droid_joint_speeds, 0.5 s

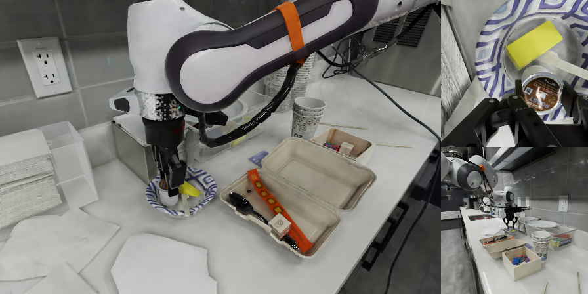R joints -2 50 28 -73 -24 117 -34, 714 220 56, 0 0 -100, -89 46 0, 44. Camera 405 528 422, 44 -72 -53, -84 -54 4

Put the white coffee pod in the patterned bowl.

[0.00, 0.01, 0.00, 0.01, 0.00, 0.00, 0.00, 0.34]
